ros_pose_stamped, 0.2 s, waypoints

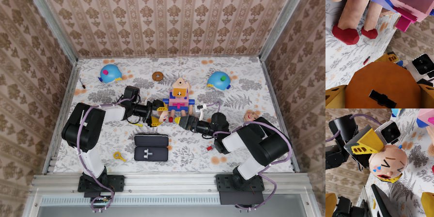R 250 -49 126, 38 92 -13, 36 -28 -89, 91. L 293 28 100, -5 -93 -35, 44 -34 83, 70. Camera -154 6 958, 49 2 -87, 0 -100 -3
right_pose: {position: {x: 0.2505, y: -0.0490, z: 0.1264}, orientation: {x: -0.753, y: -0.023, z: -0.269, w: 0.600}}
right_gripper: {position: 0.0909}
left_pose: {position: {x: 0.2934, y: 0.0277, z: 0.0999}, orientation: {x: 0.804, y: 0.171, z: -0.146, w: 0.550}}
left_gripper: {position: 0.0698}

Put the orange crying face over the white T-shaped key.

right_gripper: {position: 0.0911}
left_pose: {position: {x: 0.2823, y: 0.0151, z: 0.1160}, orientation: {x: 0.791, y: 0.145, z: -0.172, w: 0.569}}
left_gripper: {position: 0.0292}
